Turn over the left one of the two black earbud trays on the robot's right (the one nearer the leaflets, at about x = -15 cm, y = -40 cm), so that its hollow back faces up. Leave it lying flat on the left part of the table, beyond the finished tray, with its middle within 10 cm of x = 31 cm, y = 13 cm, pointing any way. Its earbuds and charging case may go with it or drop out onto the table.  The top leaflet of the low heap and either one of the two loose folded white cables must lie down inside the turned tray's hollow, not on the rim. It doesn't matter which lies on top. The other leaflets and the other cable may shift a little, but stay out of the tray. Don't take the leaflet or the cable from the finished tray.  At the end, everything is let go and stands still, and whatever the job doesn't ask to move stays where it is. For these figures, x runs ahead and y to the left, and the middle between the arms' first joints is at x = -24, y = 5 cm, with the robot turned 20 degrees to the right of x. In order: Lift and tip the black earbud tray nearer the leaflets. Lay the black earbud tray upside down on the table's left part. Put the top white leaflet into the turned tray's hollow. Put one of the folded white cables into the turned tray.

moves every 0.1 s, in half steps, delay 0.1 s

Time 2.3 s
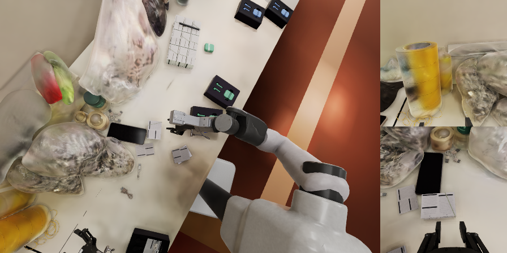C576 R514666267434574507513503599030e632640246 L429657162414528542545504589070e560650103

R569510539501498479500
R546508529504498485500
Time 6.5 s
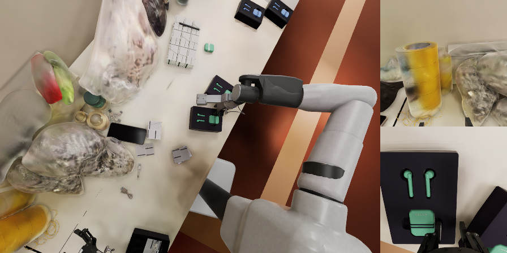C576 R573683290500600501510499600030e646586277 L429657162414528542545504589070e560650103

R501516497
R499514498
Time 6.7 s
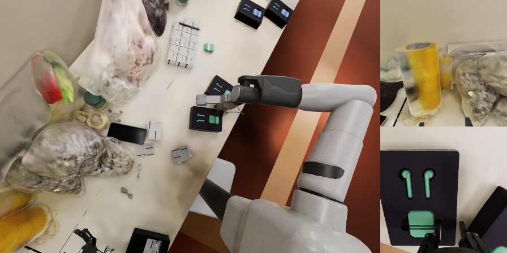C576 R574685289500600501510499600030e645586277 L429657162414528542545504589070e560650103

R497514499
R497508499e498512501
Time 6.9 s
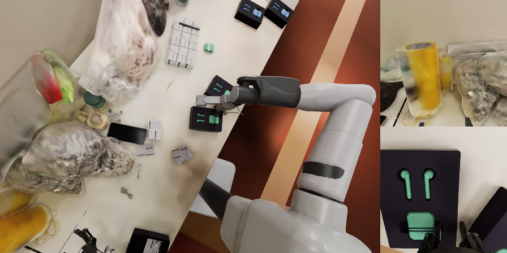C576 R574687289500600501510499600030e645586278 L429657162414528542545504589070e560650103

Re501512497
hold
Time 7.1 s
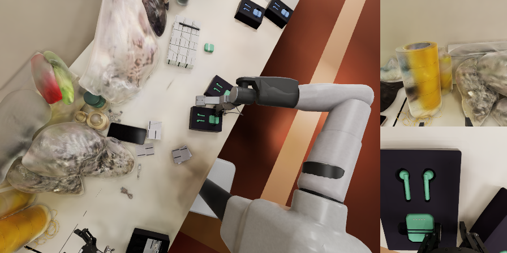C576 R574687289500600500509499600030e645587278 L429657162414528542545504589070e560650103

hold
hold
